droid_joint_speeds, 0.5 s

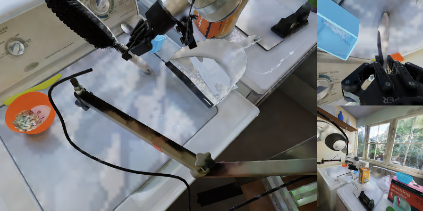R joints -2 42 49 -112 47 164 -86, 538 -475 79, 76 5 -65, 15 95 26, 23. Camera 566 -62 533, -13 -44 -89, -96 28 0

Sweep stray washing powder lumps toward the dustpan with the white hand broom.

[-0.01, 0.00, 0.01, -0.01, 0.00, 0.01, 0.00, 1.00]
